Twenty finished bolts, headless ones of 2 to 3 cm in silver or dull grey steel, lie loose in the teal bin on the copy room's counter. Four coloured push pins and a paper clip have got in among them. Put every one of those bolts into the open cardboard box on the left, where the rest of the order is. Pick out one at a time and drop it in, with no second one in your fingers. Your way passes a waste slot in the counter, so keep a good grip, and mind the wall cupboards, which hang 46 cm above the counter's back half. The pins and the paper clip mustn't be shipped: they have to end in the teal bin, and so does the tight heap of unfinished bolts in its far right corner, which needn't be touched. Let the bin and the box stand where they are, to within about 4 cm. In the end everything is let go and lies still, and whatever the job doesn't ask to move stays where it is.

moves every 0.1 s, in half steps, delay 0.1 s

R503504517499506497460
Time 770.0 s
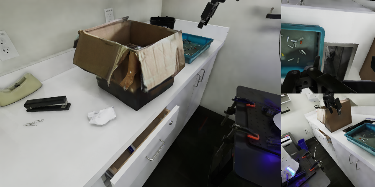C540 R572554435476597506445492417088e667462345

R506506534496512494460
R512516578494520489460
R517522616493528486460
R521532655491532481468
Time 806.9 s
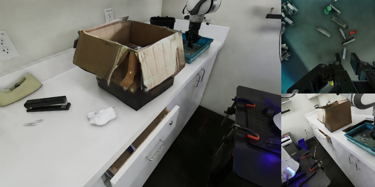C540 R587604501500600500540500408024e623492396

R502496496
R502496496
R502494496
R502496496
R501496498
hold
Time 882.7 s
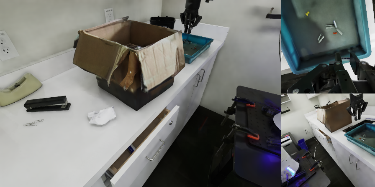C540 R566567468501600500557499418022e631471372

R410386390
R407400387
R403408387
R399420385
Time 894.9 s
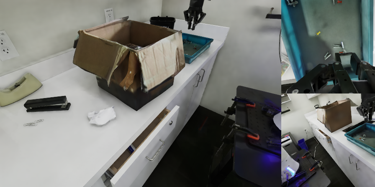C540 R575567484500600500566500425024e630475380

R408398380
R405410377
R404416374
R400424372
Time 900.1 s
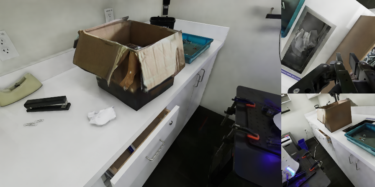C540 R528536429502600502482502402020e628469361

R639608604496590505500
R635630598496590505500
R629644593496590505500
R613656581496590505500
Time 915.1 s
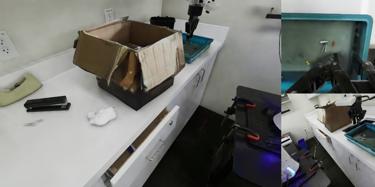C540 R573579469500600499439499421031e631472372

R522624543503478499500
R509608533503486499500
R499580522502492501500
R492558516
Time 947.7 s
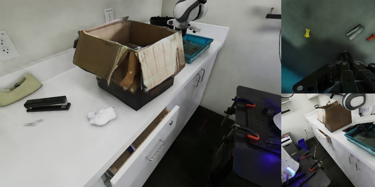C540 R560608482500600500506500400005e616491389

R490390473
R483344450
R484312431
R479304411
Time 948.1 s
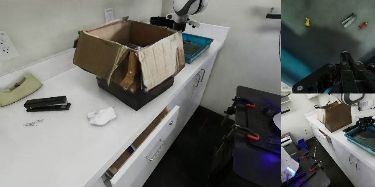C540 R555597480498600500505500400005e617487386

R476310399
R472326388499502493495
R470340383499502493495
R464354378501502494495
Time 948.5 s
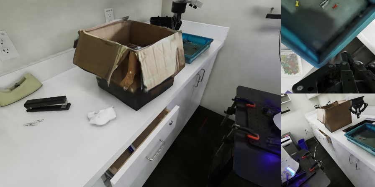C540 R547571467497600499506500400005e623477376

R459362375501502494495
R450372369502502492495
R447380367502502492495
R439394364502502492495
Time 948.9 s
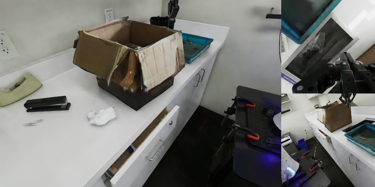C540 R536551448497600498506499400005e626472367

R435406364503502493495
R429426364503502493495
R424440364503504493495
R421466366504504491495
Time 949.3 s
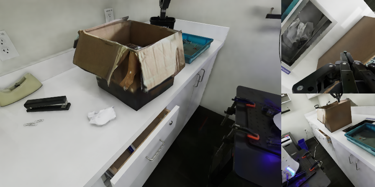C540 R522539426497600498506498400005e625471362

R416486373506504492495
R423512394506504492495
R431528415506504492495
R452530447506504492495
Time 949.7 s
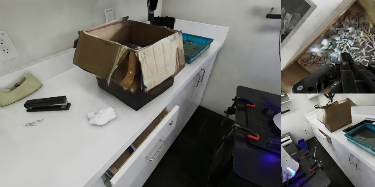C540 R507538404497600497506497400005e620472358

R466524473507504494495
R482508496506504496495
R494496508506502496495
R501488512507502499495
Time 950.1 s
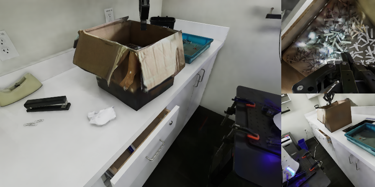C540 R501543397499600497506497400005e615475357

R506486511507502499495
R508488510506502496495
R508488510506502496495
R510490507506502496495
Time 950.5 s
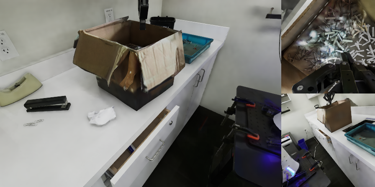C540 R501543398499600498506498400005e615475358

R510494502
R510496498
R506498496
R506498496
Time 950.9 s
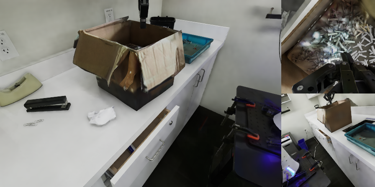C540 R501542399500600500505500400005e615475357

R503498497
hold
hold
hold
R502498501499500502538
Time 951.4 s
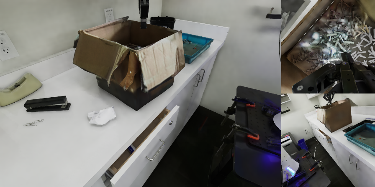C540 R502542399501600500505500400005e615475357

R502498501499500502538
R512490512499494502536
R522482523499490502526
R552470555500480500517
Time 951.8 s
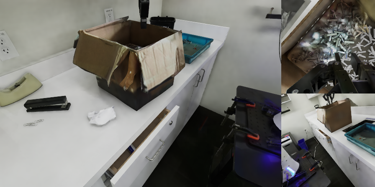C540 R502541399500600500505500400029e615475358

R577462582498474499508
R605468612498468499500
R624480628497466501500
R633508632497462501500
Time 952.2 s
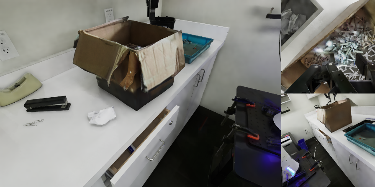C540 R511535412501600501515501401042e619473359

R635530628497460501500
R628556623497458503500
R619572619497458503500
R610590615497456505500
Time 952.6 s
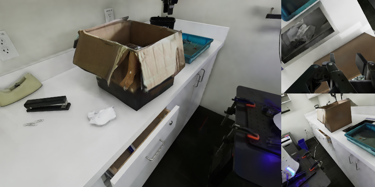C540 R532537434503600501531500405042e627470363

R604600610497456505500
R597612604497456507500
R590618601497458507500
R581632597498460508500
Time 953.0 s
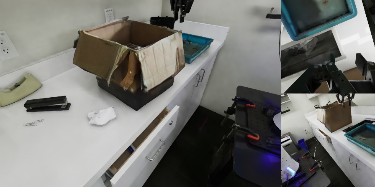C540 R550551452504600501549499413042e630470367

R572642597498462508500
R564656591497464507500
R557662586497466507500
R545664574498470508500
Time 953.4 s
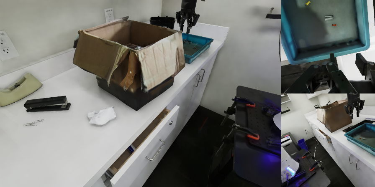C540 R563571467504600501563498423042e630473373

R534662564498472508500
R520644547498480508500
R508628535498488508500
R497596521500492509500
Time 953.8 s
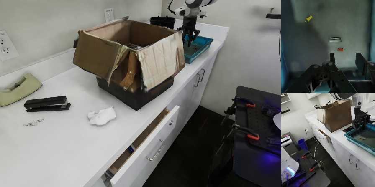C540 R571593476504600500571497430042e625479381

R490572513500494509500
R488542508499496511500
R489522504499496511500
R491512505499498511500
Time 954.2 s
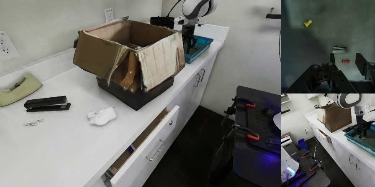C540 R571603477505600500572497431042e622483385

R491508505500498509500
R492508503498498508500
R492508503498496508500
R494508504499498506500
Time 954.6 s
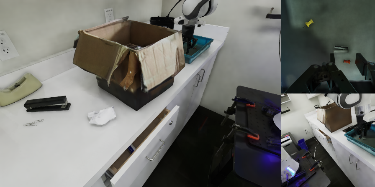C540 R571603477503600500573498431042e622483385

R497508503
R497508501
R498506499
hold
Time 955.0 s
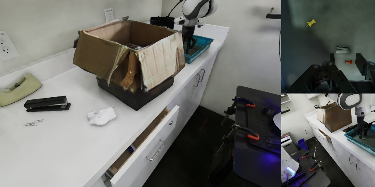C540 R570604478501600500573499432042e623483386

hold
hold
hold
R503502499500494500500
R503506499500488500500
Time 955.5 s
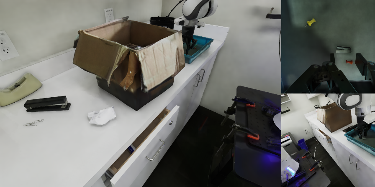C540 R570605478501600500573499432042e623483386

R503508499500488500500
R503512499500492500500
R502510501
R502506501
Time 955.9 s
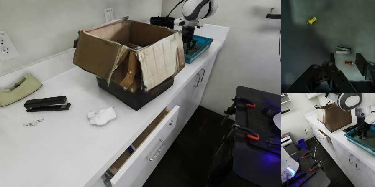C540 R570606478500600500577500436042e623484386

hold
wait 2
R502506501
R502510501
R501512503
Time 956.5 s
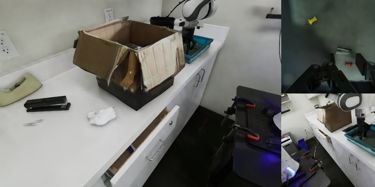C540 R570606478500600500577500436042e622484387

R499514502
R499514502
R499512502
R499510502
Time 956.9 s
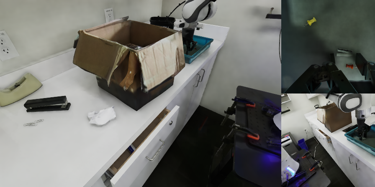C540 R570608478501600500577499436042e622484387

R499510502
R499508502500500500460
R499512502500500500460
R500512500500500500461
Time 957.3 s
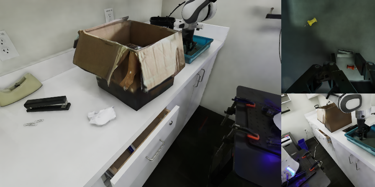C540 R570609478500600500577500436034e622485388

R501508498500500500471
R501500498500500500472
R501492498500500500472
R500468496500500500472
R499446493
R491414482
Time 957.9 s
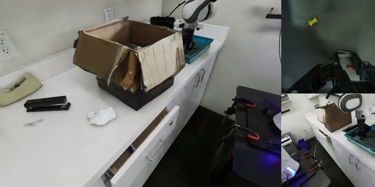C540 R570608478500600500577500436028e622484387

R483390470
R482396463
R483412461
R494446471498504495490
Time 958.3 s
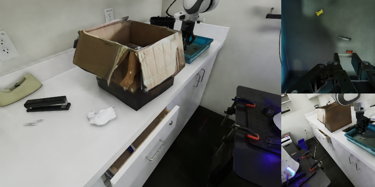C540 R567596476497600501578502438028e625480383

R503472479499506493490
R511488485498506490490
R514492489498506490490
R513492491500504491490
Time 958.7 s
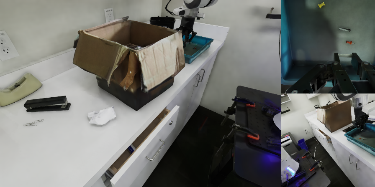C540 R565592474497600500578503438028e626478381

R512492492500504491490
R508490493501504494490
R504490495
R503490497
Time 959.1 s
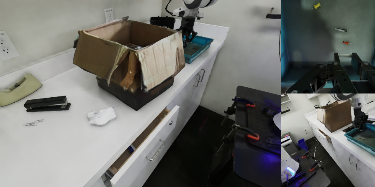C540 R566592473500600500577500436028e626478381

R504494500
R504498502
hold
hold
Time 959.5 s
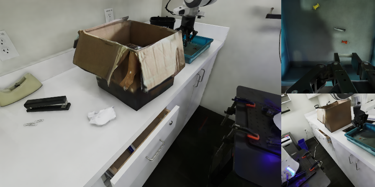C540 R566590473500600500577500436028e626478380

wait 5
R500486500
R499468497
R487428485
R477390474
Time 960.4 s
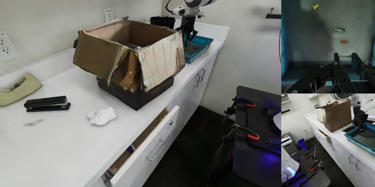C540 R566589473501600500577499436028e627477379

R456356451
R442340436
R428342418
R419352408
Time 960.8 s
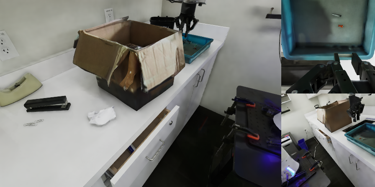C540 R560570465500600500577500436028e630472373

R412368400
R407380396
R400394392
R396404390
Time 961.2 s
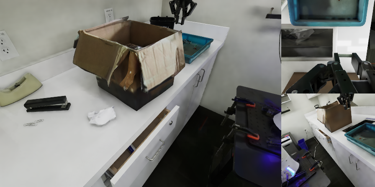C540 R547550449500600500577500436028e632469365

R390418385
R386428384
R381446381
R376460381
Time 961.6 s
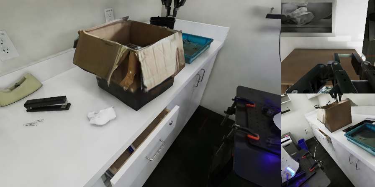C540 R532538429500600500577500436028e630468361

R373488384
R369510387
R381530405
R393542422
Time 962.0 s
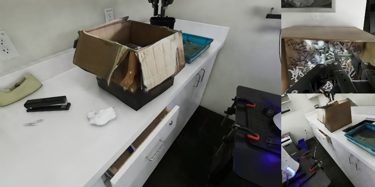C540 R515535408500600500577500437028e625470358

R417540451
R434534472
R452518493
R463506505
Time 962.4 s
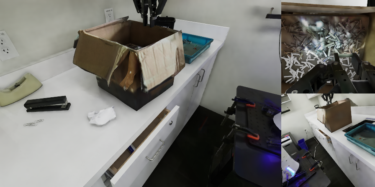C540 R506541398502600500577498436028e618473358

R471500511
R473498510
R476500509
R476502509
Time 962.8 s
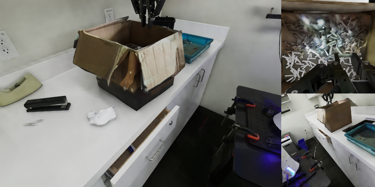C540 R505541398502600500577499436028e617474358

R479504508
R484504506
R489502504
R495500502
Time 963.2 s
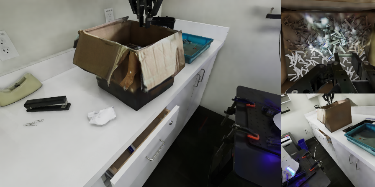C540 R502541398501600500577500436028e615475359

hold
hold
R503498497
R505500498
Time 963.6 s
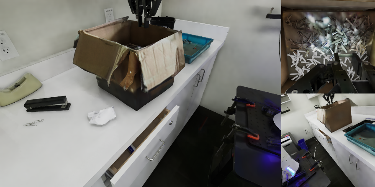C540 R501541399500600500577500436028e615475359

R505500498
R505500498
R505500498
R505500498
R505500498
R505500498500500500514
R505498498500500500509
R505498498500500500509
R505498498
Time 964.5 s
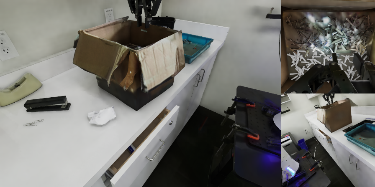C540 R501541399500600500577500436035e615475359

R514492509500510500500
R524484520500522500500
R549472547500536500500
R570462572498544499500
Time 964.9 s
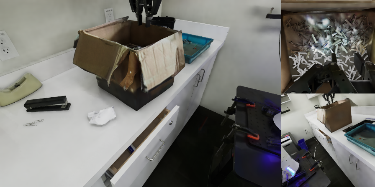C540 R502540400500600500573500431037e616475359

R596464597498552499500
R614472612496556498500
R623492616496562500481
R626510613494564499481
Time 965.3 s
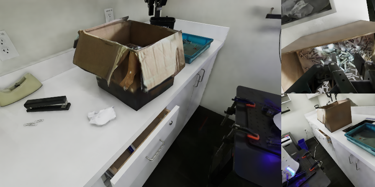C540 R515535417500600502552502415035e622472361

R620532608493568501484
R610546606494570504494
R603564602496572505500
R597574600495574506500
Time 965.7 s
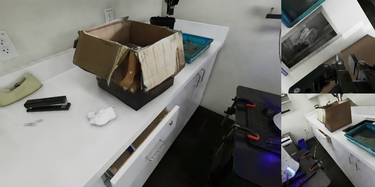C540 R535539437503600502519501402017e629469363

R592584597497574507500
R586590595497574507500
R581598592497574507500
R574606592497572505500
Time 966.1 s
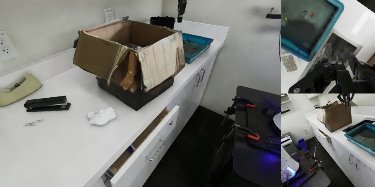C540 R551551454503600501482502402017e632469366

R566620592497568505500
R559630591497566505500
R552642588498560504500
R547648584498558504500
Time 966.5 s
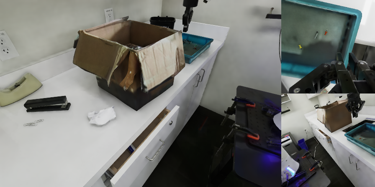C540 R564568467502600500449501414017e631471371

R535646571498550504500
R524640562498546504500
R511622547499530502500
R503606537501518503500
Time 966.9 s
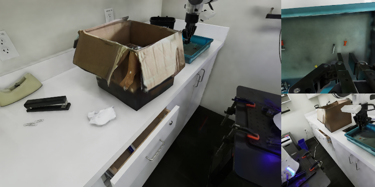C540 R573590476501600499429500429017e626477379

R493578525501508503500
R489556519
R487532514
R485514513
